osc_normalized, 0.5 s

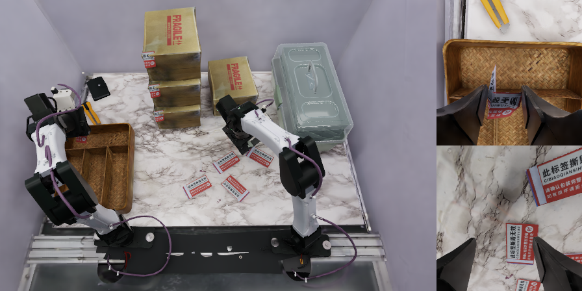R 353 -81 71, 28 -21 -94, -78 -62 -10, 69. L 346 490 143, 66 7 -75, 16 -99 4, 41. Camera -133 -19 982, 46 1 -89, 4 -100 1

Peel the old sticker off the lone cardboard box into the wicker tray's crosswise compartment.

[-0.023, 0.000, -0.036, 0.011, 0.021, -0.033, -0.71, 0.037, 0.053, -0.030, 0.001, 0.020, -0.002, 0.28]
